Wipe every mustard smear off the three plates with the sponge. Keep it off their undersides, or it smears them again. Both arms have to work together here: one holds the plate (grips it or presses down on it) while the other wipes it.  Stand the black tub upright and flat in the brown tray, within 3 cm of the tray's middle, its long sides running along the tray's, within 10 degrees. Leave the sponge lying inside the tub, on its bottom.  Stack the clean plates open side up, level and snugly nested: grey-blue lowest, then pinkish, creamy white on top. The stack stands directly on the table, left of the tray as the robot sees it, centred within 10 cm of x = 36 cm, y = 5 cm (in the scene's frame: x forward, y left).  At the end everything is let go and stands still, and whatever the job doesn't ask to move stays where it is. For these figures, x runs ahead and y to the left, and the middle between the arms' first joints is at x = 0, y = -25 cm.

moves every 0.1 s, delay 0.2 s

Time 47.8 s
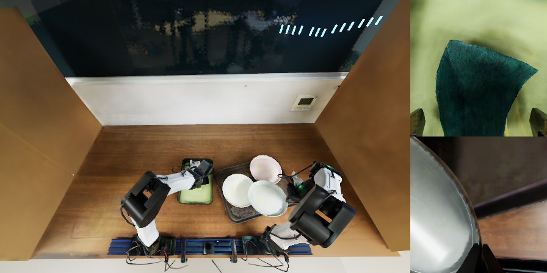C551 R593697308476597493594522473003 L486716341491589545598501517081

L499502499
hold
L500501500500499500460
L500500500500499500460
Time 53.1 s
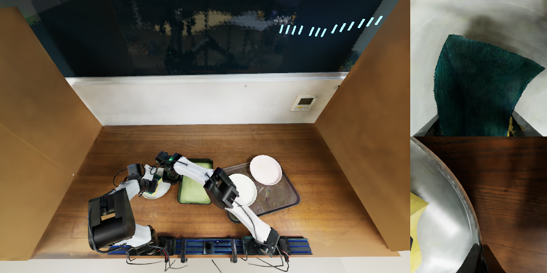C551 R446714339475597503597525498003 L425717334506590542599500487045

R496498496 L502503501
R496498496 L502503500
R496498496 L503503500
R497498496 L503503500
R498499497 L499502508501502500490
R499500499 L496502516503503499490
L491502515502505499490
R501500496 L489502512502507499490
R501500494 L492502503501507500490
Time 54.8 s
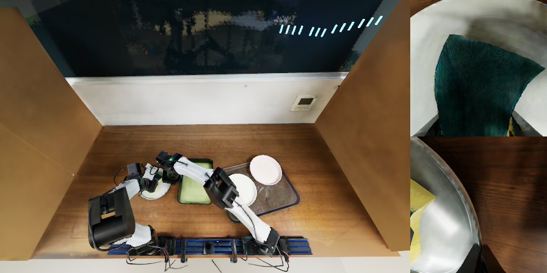C551 R445714338473596500596527499003 L426717336507590544597504477044

L505504508497509497490
R500500502 L493502512498510497490
L480502514498510498490
L481502508499510500490
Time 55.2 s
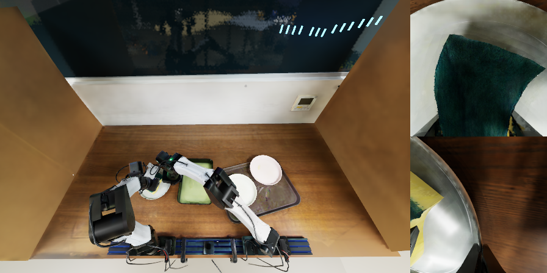C551 R445714338473596501596527499003 L426717337510591541596501473044

L484502502500509502490
L497504490499508503490
R501500502 L506504485499507503490
R502500504 L516503483499507503490
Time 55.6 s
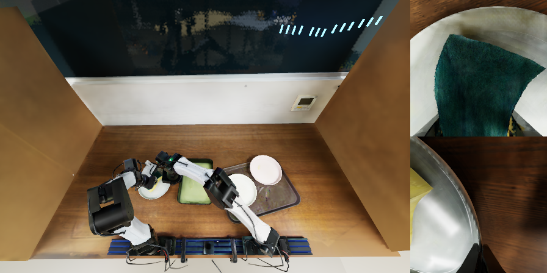C551 R445714338473596501596527498003 L423717339517590539594497465044

R502499505 L523503481499508502490
R502499507 L522503488499508501490
R502499507 L520505494498508499490
R502499507 L514505499498508499490
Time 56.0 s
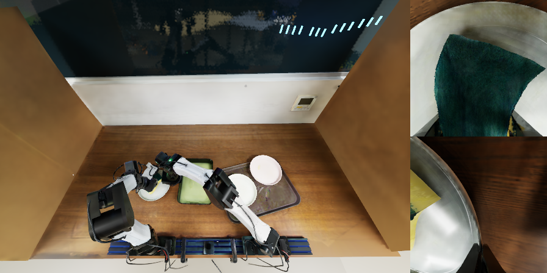C551 R445714337473596499596527500003 L425717336515591539592501461044

R502499507 L511504502499509499490
R501499506 L505504502499509499490
R500499504 L500503502499510498490
R500499503 L497488506502509500490
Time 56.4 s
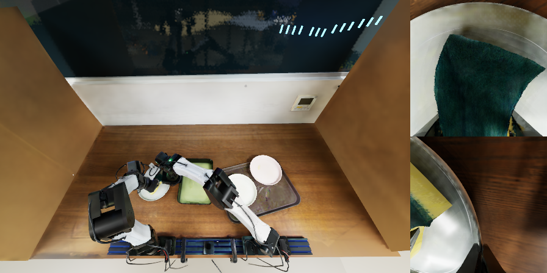C551 R445714337473596500596527500003 L426717336516591538590502457044

R500499503 L496475511505507501490
R500499502 L494457511505505501490
L491442510505503501490
R503502500 L473442511507497502490
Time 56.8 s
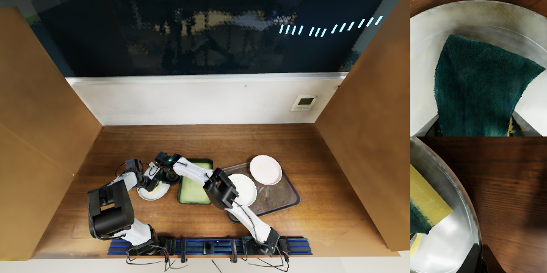C551 R444713338472596501596528500003 L426714335520593532588498453044

R504503499 L456450513509492503490
R504503499499501499526 L439466508507486502490
R504503499499501499526 L432475504506484501490
R504503499499501499516 L430482502505483501490
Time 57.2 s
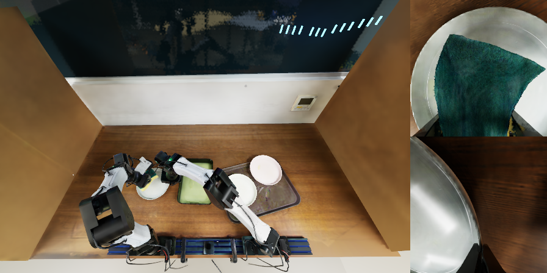C551 R444713338472596502596528500011 L414701335515593535593499463044

R504503499 L434485501504484500490
R504503499 L454487501504489500490
R503503499 L471490500504493500490
R502501499 L488492502503498500490
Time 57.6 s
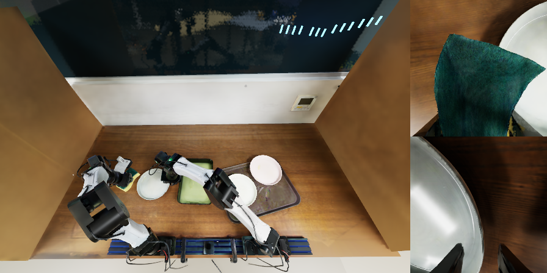C551 R444713338472596501596528499027 L392699334506593537599500484044

L494491505503500500490
L496491508504501500490
R499498500 L496490508504501500490
R499498500 L496490508504501500490
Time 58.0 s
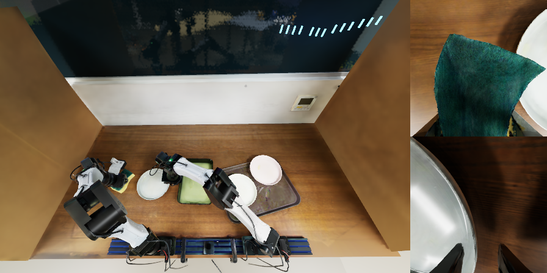C551 R445714338473596501596527499027 L390699332506593537599499487044

R499497500 L496490509504501501490
R500498500 L497491507504501500490
R500498500 L500495505503501500490
R500498500 L500497503
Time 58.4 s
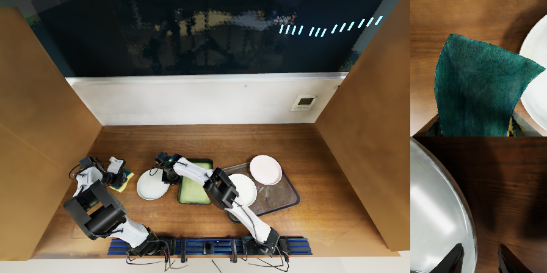C551 R445714338473596501596527499027 L389698333505592539599500487044

R499497500 L500498501
L500499501
hold
hold
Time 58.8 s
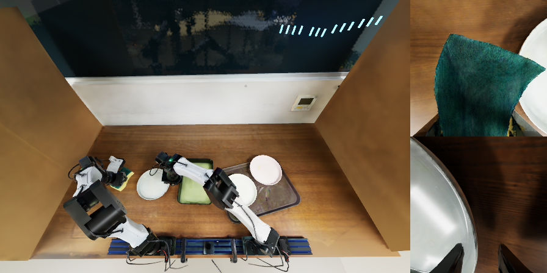C551 R445714338473596501596527499027 L389697334506591540599499487044

R496482502501500502500
R493464504502500504500
R496454504502500503500
R500450502502500503500
R525465501501502501500
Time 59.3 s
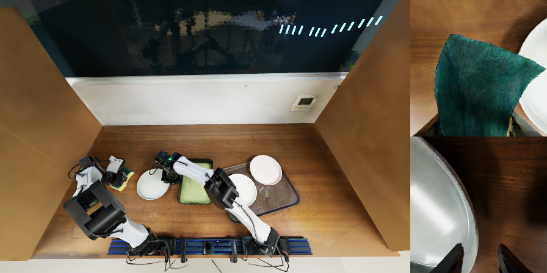C551 R445708338473596501596527499027 L389697334506591540599499486044

R546481500500504499500
R568493502499507498500
R576499504499508498500
R579501502500507498500
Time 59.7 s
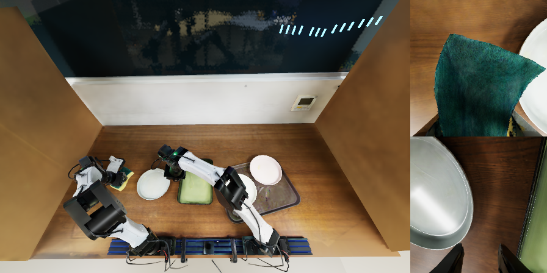C551 R455697337472596503596528495027 L389697334506591540599499486044

R578501501500506499500
R576500501501505499500
R575500501501505500500
R574501501500505500500
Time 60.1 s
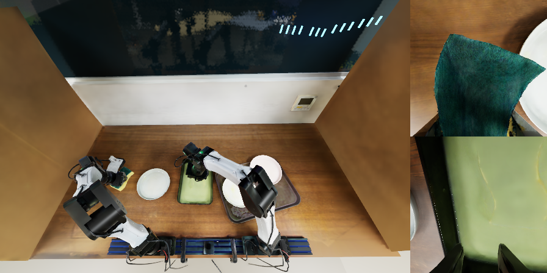C551 R486695338473596507594528482027 L389697334506591540599499486044

R573501501500504500500
R572502501500504500500
R572503500500503500500
R571505499500503500500
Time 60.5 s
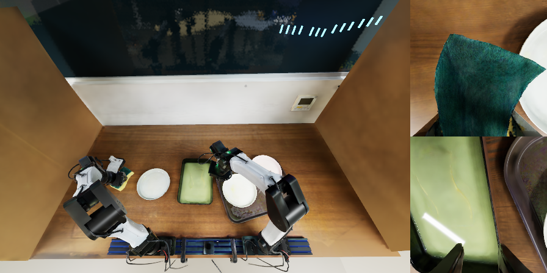C551 R509692339473596512592529473027 L389697334506591540599499486044

R571506498499502500500
R571506502499501501500
R570505507500501501500
R570505509501500501505
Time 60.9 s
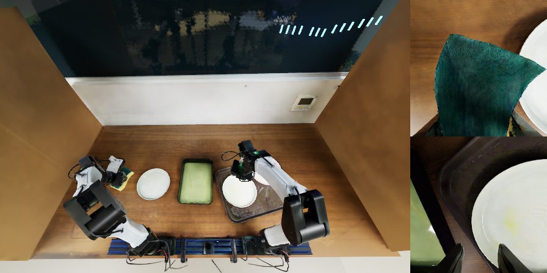C551 R536691340475595517588530463027 L389697334506591540599499486044

R571505509502499501505
R572506508502499501500
R573507509501499501500
R572509508500499502500
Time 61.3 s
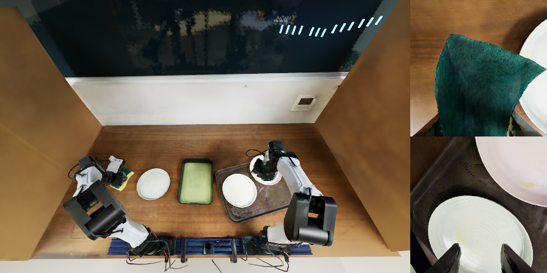C551 R567690342477595524583531453031 L389697334506591540599499486044

R573510508500499502500
R570510507501499502505
R568511507501500502505
R548512503500498503500
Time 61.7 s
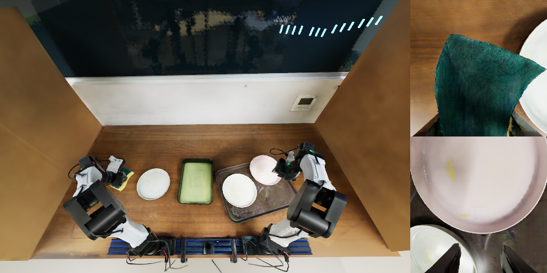C551 R594691342480594526579531447034 L389697334506591540599499486044

R530513499499497504500
R510512499498496504500
R503510503499496504500
R499510504499497504500
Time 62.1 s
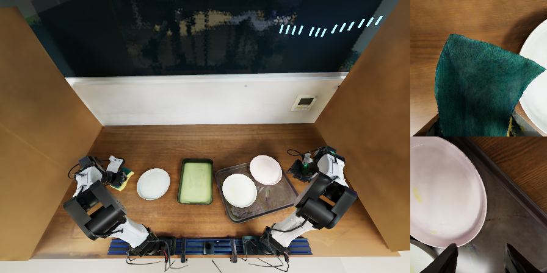C551 R608692341481594527577532445035 L389697334506591540599500486044

R499510504499498504500
R499511503498498504500
R499511503498498504500
R499509502498498503500
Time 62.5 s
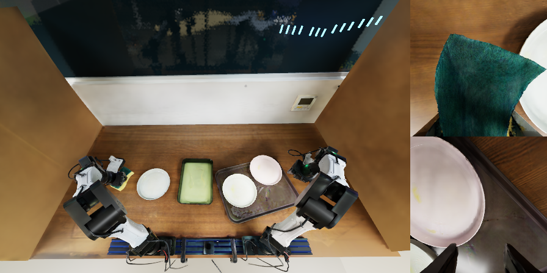C551 R608692341480594527578532446035 L389697334506591540599500486044

R500504502
hold
hold
hold
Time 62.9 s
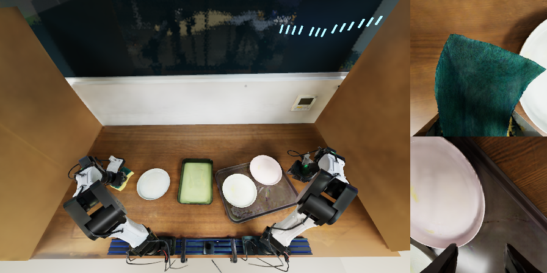C551 R608694342477594526578534447036 L389697334506591540599500486044

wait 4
R496511497498500502500
R492522494497500504500
R488535495497500505500
R486544497498500505500
R484542499498500505500
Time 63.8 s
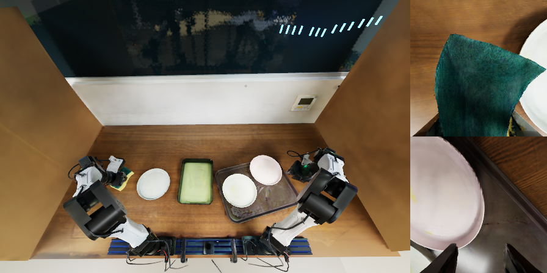C551 R607697342476594525578534447036 L389697334506591540599500486044

R483538499498501505500
R484529501499501503500
R484523503
R488512505500500501500
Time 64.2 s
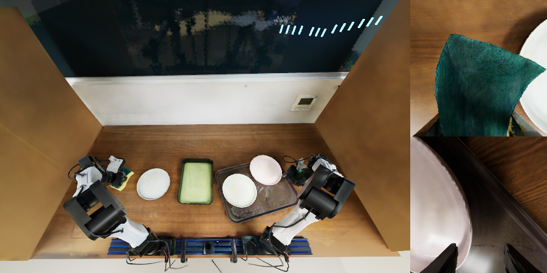C551 R606711343474593526577537447036 L389697334506591540599500486044

R493505507501500500500
R493503504
R493503502
R493503501
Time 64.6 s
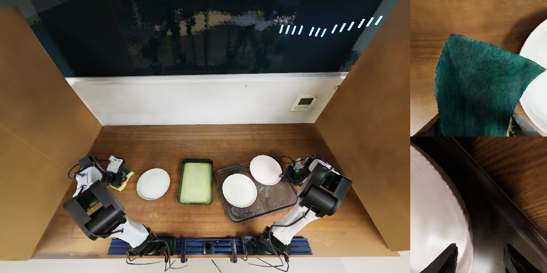C551 R606712345474593527577537448036 L389697334506591540599500486044

R493503501
R493503501
R494503499
R495503497
